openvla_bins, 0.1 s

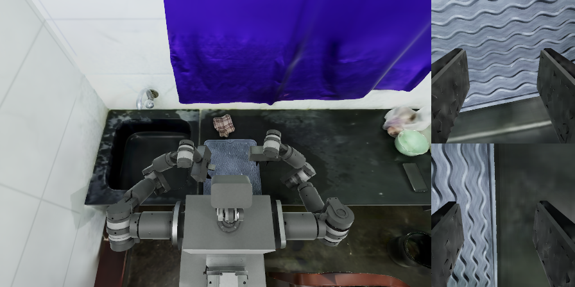R 241 102 1236, 0 46 89, 100 -1 0, 39. L -32 152 1208, 29 49 82, -19 87 -45, 39. Camera 1208, -1 -46 -89

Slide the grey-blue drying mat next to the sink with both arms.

129 127 125 128 128 128 114 126 128 126 128 128 128 113
